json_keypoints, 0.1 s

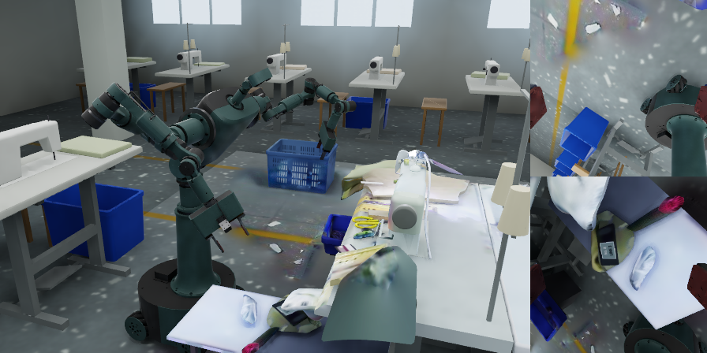R 583 -524 110, 40 24 -88, -58 -68 -45, 86. L 492 553 93, -37 19 -91, 49 -79 -36, 86. Base. Head 5 60. Camera 1248 -1667 806, -41 85 -34, 90 44 0
{"right": {"points": [534.7, -552.7, 216.4, 613.4, -487.7, 134.0, 552.0, -559.9, 86.5]}, "left": {"points": [537.0, 530.3, 202.4, 518.4, 510.8, 74.0, 466.6, 594.9, 112.5]}, "base": [0.0, 0.0, 0.000], "head": [0.087, 1.047]}

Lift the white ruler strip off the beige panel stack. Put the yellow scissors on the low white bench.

{"right": {"points": [534.6, -552.9, 216.2, 613.3, -487.7, 133.9, 552.0, -560.0, 86.4]}, "left": {"points": [537.1, 530.4, 202.3, 518.4, 510.8, 74.0, 466.5, 594.8, 112.5]}, "base": [9.7, 2.3, -0.002]}
